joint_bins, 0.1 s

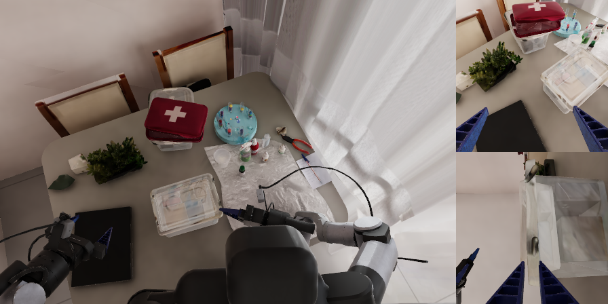R joints -47 -44 91 -82 -44 -42 2, 327 54 116, 37 93 -5, 1 -5 -100, 18. L joints 65 50 70 -129 127 53 136, 246 418 347, 76 -32 -57, -38 -93 1, 103. Camera 18 52 1320, 40 -2 -91, -5 -100 0

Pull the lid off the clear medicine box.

128 128 128 128 128 128 128 0 128 128 128 128 128 128 128 255
